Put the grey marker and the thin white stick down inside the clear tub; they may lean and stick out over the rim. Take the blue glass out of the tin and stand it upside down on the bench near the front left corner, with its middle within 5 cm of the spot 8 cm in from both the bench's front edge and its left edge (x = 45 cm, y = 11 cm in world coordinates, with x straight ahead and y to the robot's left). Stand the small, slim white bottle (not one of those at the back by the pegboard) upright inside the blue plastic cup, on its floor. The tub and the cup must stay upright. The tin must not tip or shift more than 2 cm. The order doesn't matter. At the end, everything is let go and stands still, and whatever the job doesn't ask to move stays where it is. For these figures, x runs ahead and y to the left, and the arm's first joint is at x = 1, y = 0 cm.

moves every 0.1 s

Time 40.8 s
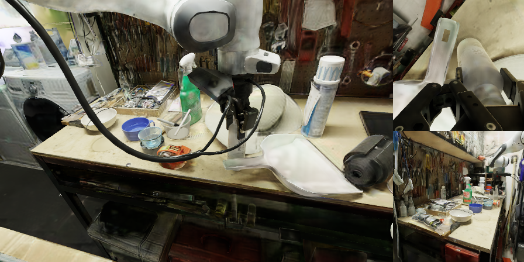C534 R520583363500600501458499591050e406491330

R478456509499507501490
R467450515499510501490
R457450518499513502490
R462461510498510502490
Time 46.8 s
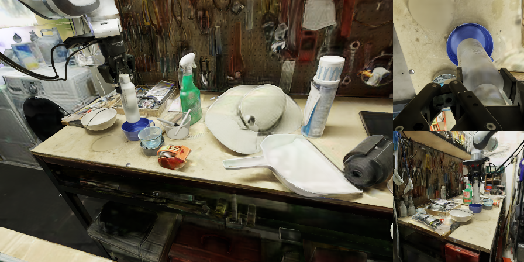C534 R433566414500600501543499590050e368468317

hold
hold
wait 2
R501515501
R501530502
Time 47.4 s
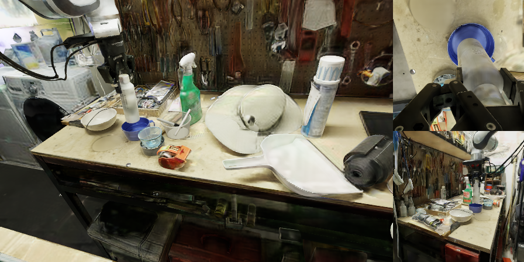C534 R433566414499600500543500590050e368468318

R502544503
R503553504
R502547504
R501536504
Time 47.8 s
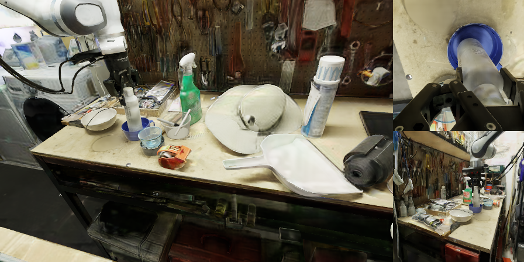C534 R433579414500600497543503590050e370470323

R501523504503500500490
R500513504504500500490
R499507504504500500539
R499505503504500501539
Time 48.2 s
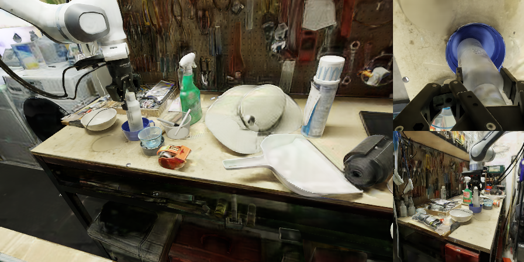C534 R433582414500600496543503590054e370470325

R499505503504500501539
R499505503504500501531
R499505503504500501521
R498506501503500501512
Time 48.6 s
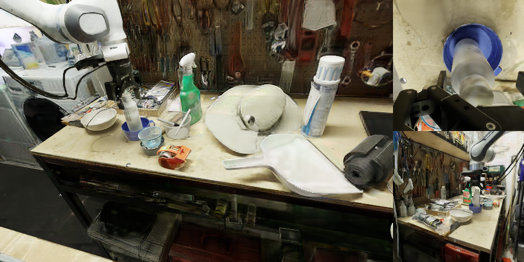C534 R434582415500600498543502590086e370470325

R498505499
R498504498
R499501498
hold
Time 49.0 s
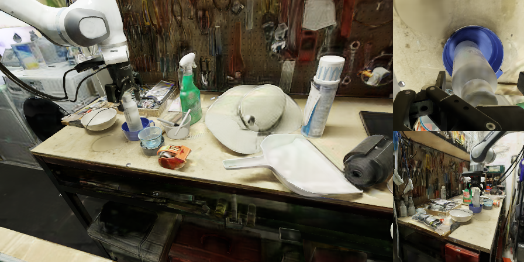C534 R433584415500600499543501590088e370470325

hold
hold
hold
hold
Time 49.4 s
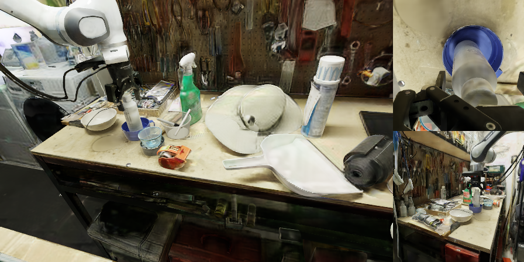C534 R433583415500600500543500590088e370470324

R499478500501501502500
R499458500502501503500
R506458491506504509500
R512465482509505514500
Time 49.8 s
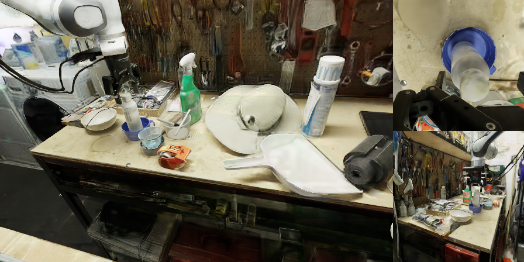C534 R433575415496600506545497589088e370469320

R520483473511507518500
R524499469511507520500
R524511467511508521500
R524517467511507521500
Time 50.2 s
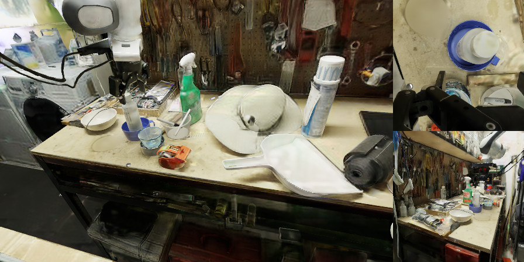C534 R441572406477595522553493584088e372468316

R517515477507505515500
R518517478507504515500
R518518479508504517500
R515515484506503514500
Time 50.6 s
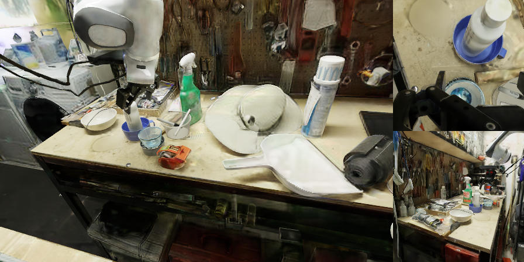C534 R446576398465587534559493580088e376469316

R522516479506504515500
R526516478508505517500
R522512484506503514500
R525514482506503514500
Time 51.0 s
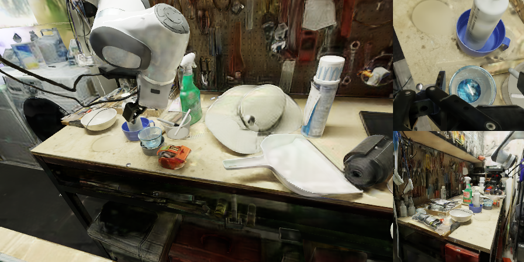C534 R451579391457579543564493576088e382471318

R524514484506503514500
R523513486506503514500
R519511490503501511500
R517510491502501510500
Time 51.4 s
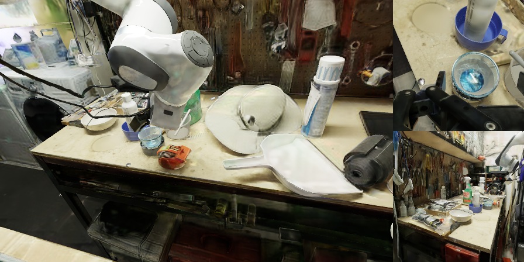C534 R456583384450569552569495572088e390476321

R514509493502500509500
R513508494502500508500
R513508493502500508500
R512507493501500508500
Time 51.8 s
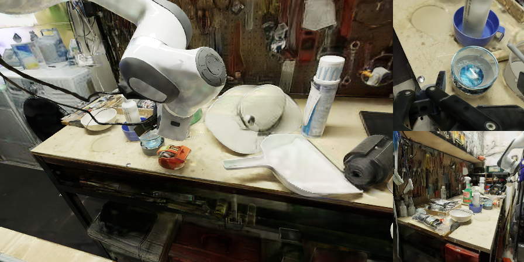C534 R459584382448565556571496571088e394478322

R511507494501500507500
R510507494501499507500
R509506495501499507500
R508506496500499506500
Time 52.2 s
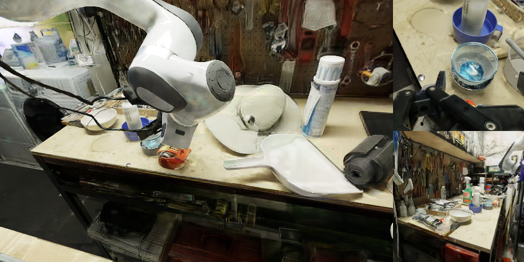C534 R461585380446560559572496569088e397481322

R507505498499499505500
R505504499498498504500
R503503500498498504500
R503503501498498503500
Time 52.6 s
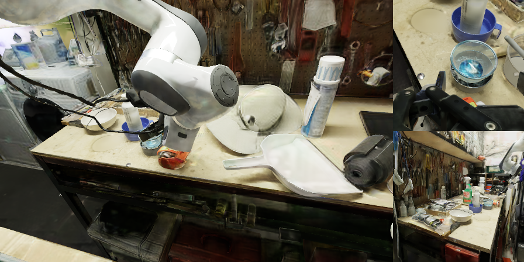C534 R462585380446559560572497569088e399482322

R503503500498498503500
R503503500498498503500
R503504500498498503500
R502504499498499503500
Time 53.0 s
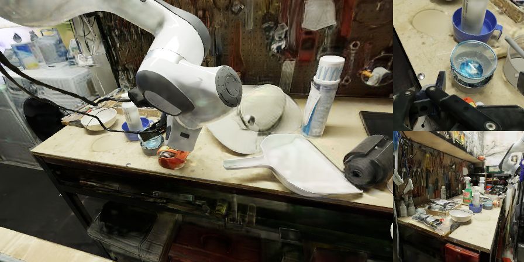C534 R462586380444558559571498570088e400483323

R502503499
hold
hold
R499497500
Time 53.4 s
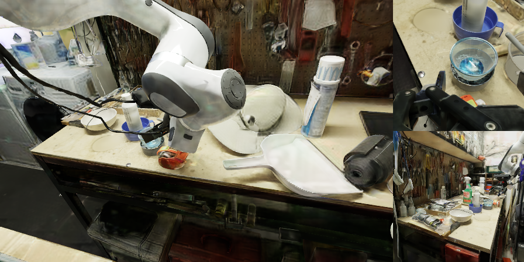C534 R463587380443558558571500570088e401485325

R498497500
R498498499
R498498499
R498498499
R498498499
R498498499
R491510506
R484521513
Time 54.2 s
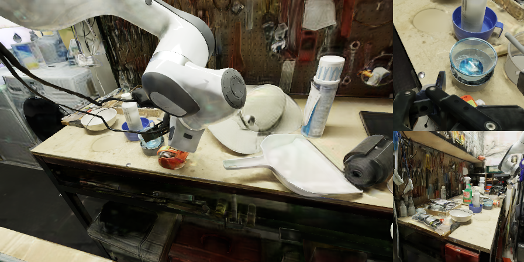C534 R462587380442558558571501570088e401485325

R479530518
R483528517
R486527517
R489525516501501497500
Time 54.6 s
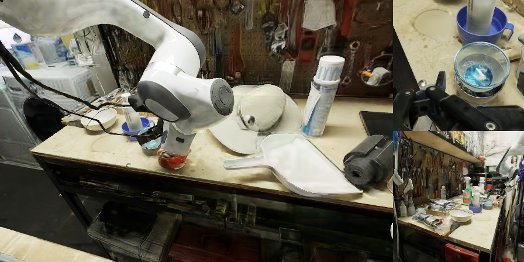C534 R456592384440557556570503571088e400485327

R491523516501501496500
R492522515502501496500
R493521513502501496500
R495519511502501496500
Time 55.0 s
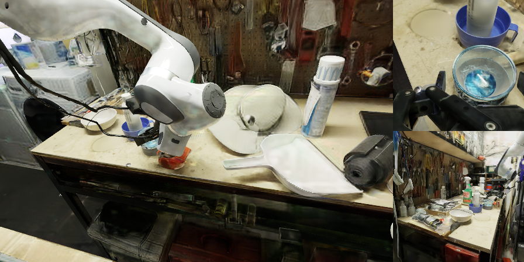C534 R453596388441558556570503571088e400485328

R496518510502501496500
R498516508502501496500
R498516508502501496500
R498516508502501496500
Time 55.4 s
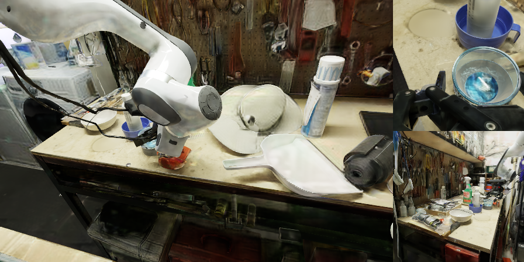C534 R452597389441558557571503571088e399485329

R497517509502501497500
R498515507501501497500
R500514506501501496500
R502513505501501496500
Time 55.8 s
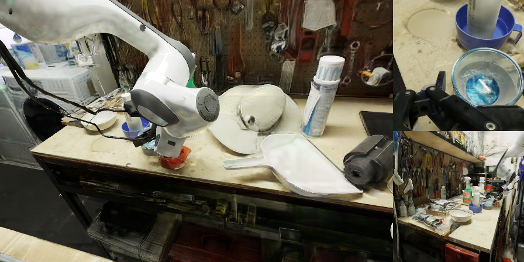C534 R451599390441558557571503571088e399485329

R502512504502501496500
R502511504502501497500
R502511504502501497500
R501510503
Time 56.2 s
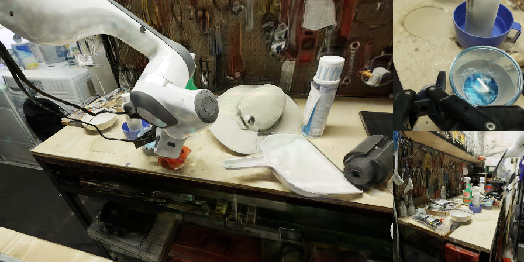C534 R451600391442558558571501570088e399485329

R501507502
R500504501
hold
hold
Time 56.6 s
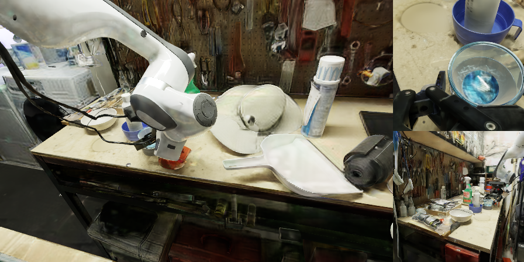C534 R451602391443558558571500570088e399486330

hold
hold
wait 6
R500499500500500500460
R500499500500500500460
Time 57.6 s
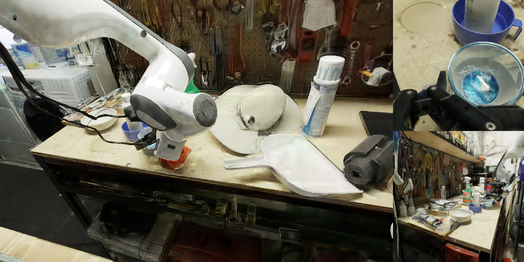C534 R451602391443558558572500570087e399486330

R500499500500500500460
R500499500500499500460
R500499500499499500460
R500499500499500500460
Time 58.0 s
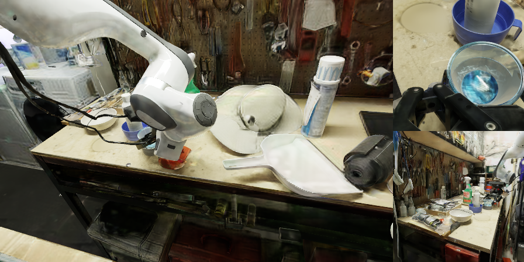C534 R451602391443558558571500570078e399485330

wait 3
R501499499
R501481499497499496490
R501464499495499492490
R492456498491498485490
R482455497488498481490
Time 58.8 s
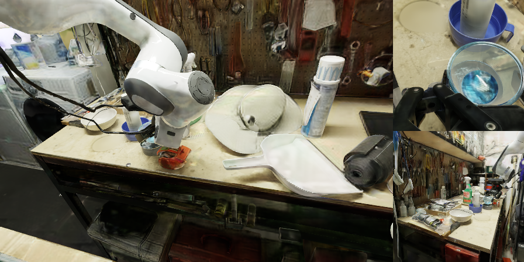C534 R453595392448567554570496571078e393481327

R470467495486498478490
R462480493486498478490
R457492490486498478490
R455499488486498478490
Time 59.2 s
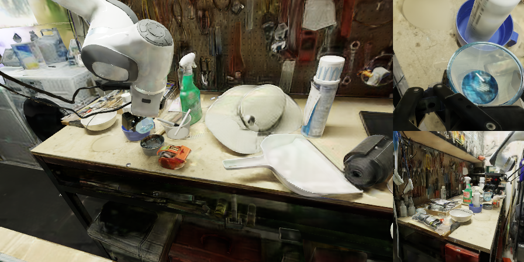C534 R446588393466585541566491574078e378470317

R452503488486498477490
R450503488487498477490
R449503489488497477490
R449502489488497477490
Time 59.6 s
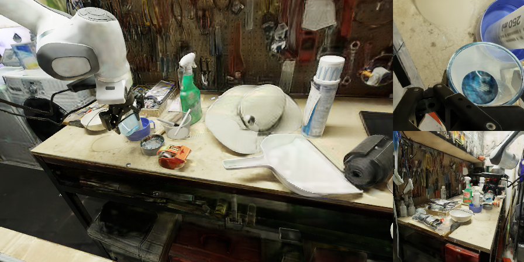C534 R434590392488596526561487578078e367465306

R450502489488497477490
R451503490488498476490
R452504492487498476490
R453504494487498476490
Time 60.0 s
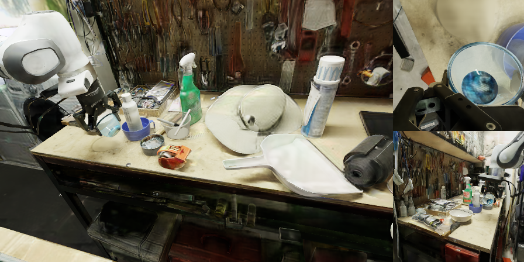C534 R418591392511599512555483582078e359464300

R469503494491499483490
R471504496492499484490
R473504497490499483490
R478504496490500485490
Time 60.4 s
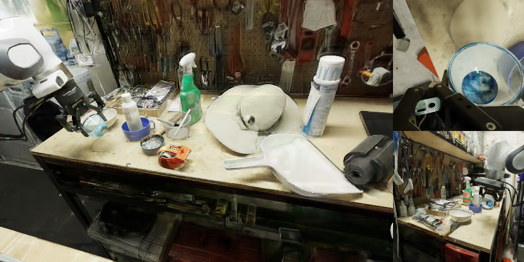C534 R408591393526596507550481584078e353464299

R473504498488500483490
R472503500486499480490
R474502503485499477490
R475502508484499476490
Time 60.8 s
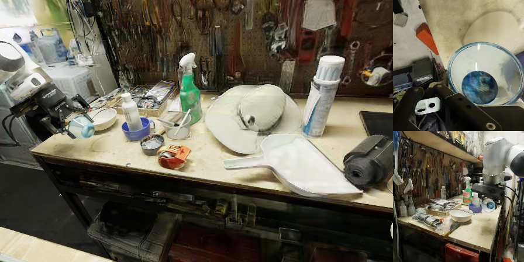C534 R396592393547588496544481588078e349464303

R477503512484499476490
R477505515483499476490
R475507518483499476490
R473509520483499477490
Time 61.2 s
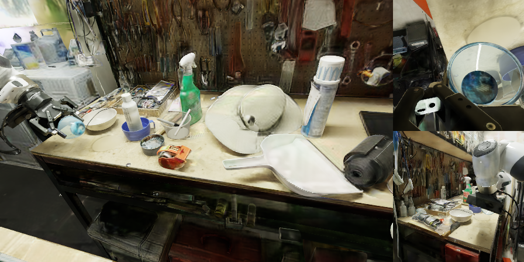C534 R388591395569571486537483591078e351466314

R471510522484499477490
R471511523483499477490
R470512523483500477490
R468512523483500476490
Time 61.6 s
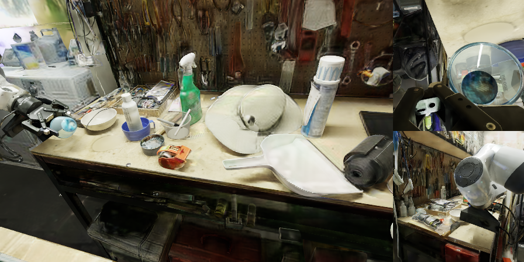C534 R378591399584550480530488595078e356474335

R469513523484500477490
R472513521485501479490e480558572
R478511518486502482490e474552557
R488507513490502487490
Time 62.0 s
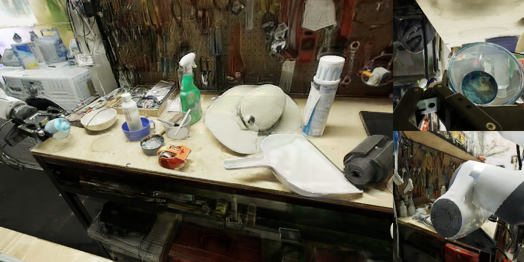C534 R369594404592531476527493596078e352486353

R491503512491502488490
R493499510492501489490
R494498509492501490490e480524518
R493499508492501491490e478523516
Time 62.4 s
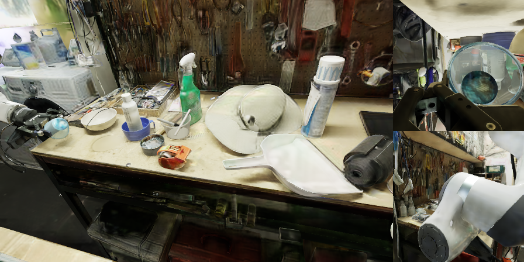C534 R367595407594523476526494596078e347493359

R492499507492501491490
R491499506491501491490
R492499505490501492490
R494500504491502493490e480519510
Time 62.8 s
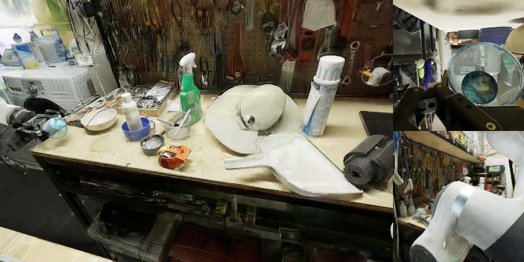C534 R364595408596516476525495597078e343497361

R498499504492502494490e484515507
R500498502493502496490
R500498499493502497490
R500497497493503498490
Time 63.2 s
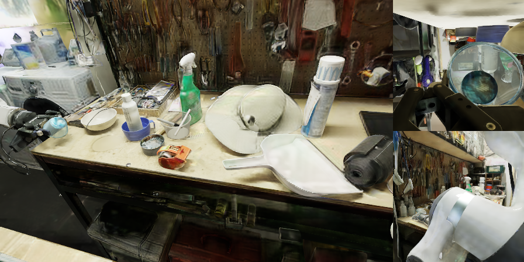C534 R363595410596513477524496597078e340498362

R501497497493503498490
R500499497495503499490
R499501497497502499490
R499501498
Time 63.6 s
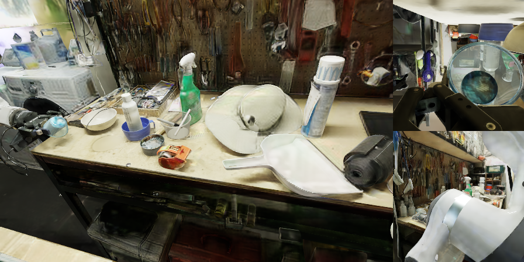C534 R364595409596511474526500597078e339500362

hold
hold
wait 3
R500509499
R501518499
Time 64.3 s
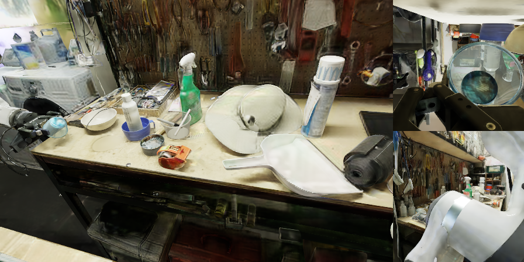C534 R363595409596510473527501596078e339501363

R500518500
R500520500e489509503
R500520502e487508502
R495519503
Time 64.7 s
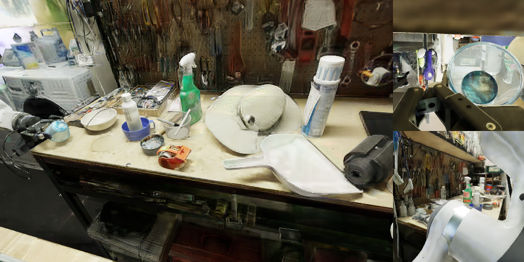C534 R364599408596508473527502596078e336503364

R491518505
R492516505502499502490
R493516505502500502490
R495516504502500502490e486506499
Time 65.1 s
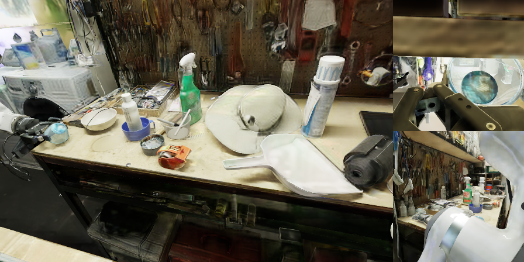C534 R361601409596508474526502596078e334505365

R496516503e484506498
R496513503
R495515504501499503490
R496517504501499503490
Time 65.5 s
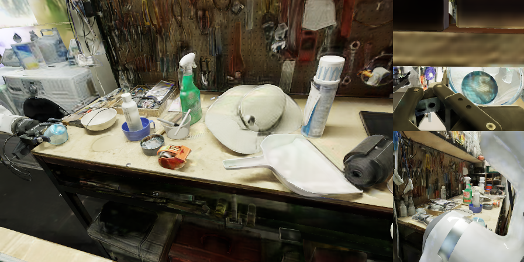C534 R360603409596507473527500596078e330506364

R498519504501499504490e489506499
R499518504501499504490e490505499
R499518504501499504490
R499518504500499504490
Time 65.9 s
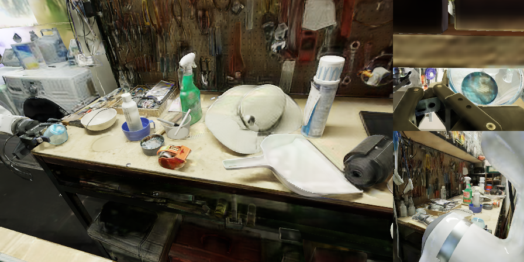C534 R360603409596507473527500596078e327507363

R500518503500499504490
R500518503501499504490
R500518503501499504490
R500517503501499504490
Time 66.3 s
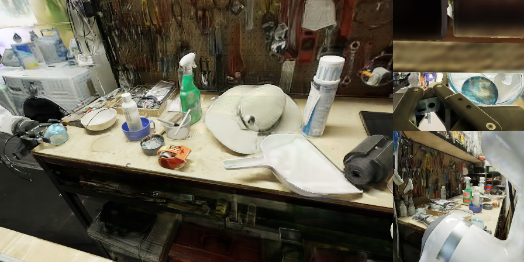C534 R359604410596509473527500596078e327507363

R501513502
R502508500
R502503499
hold
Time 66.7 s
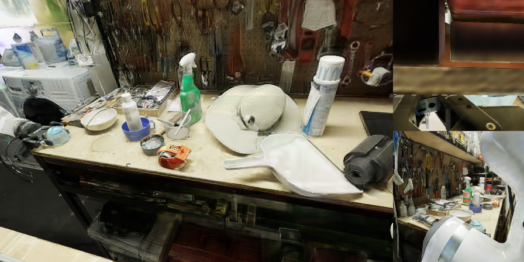C534 R360608410596511474526501597077e327508364

R500497499
R500496499
R500496499
R500496499
R500496499
R500496499
R500496499
R499496499
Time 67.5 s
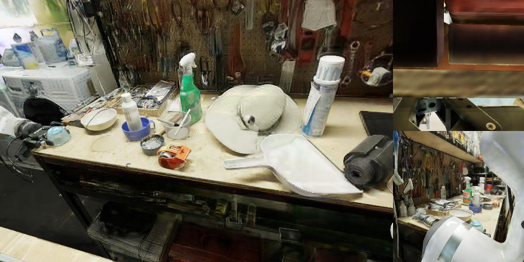C534 R360608410596511473527500596077e327508364

R499496499
R499496499500500500514
R499496499500500500512
R499496499500500499512
